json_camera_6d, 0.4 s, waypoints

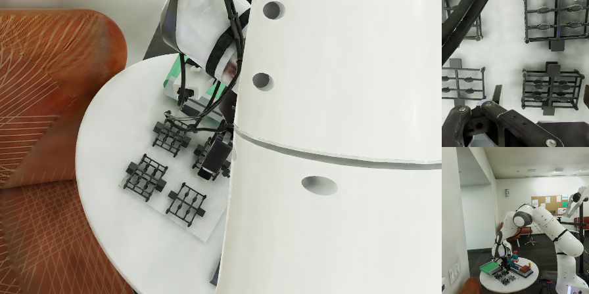R -15 17 955, -38 62 69, 29 -62 73, 88. Camera 702, 40 -60 -69
{"arm": {"position": [-0.015, 0.017, 0.955], "rotation": [-0.877, -0.477, -0.058, 0.291, -0.623, 0.726], "gripper": 0.088}}

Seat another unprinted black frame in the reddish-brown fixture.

{"arm": {"position": [-0.015, 0.013, 0.963], "rotation": [-0.863, -0.503, -0.052, 0.314, -0.615, 0.723], "gripper": 0.088}}
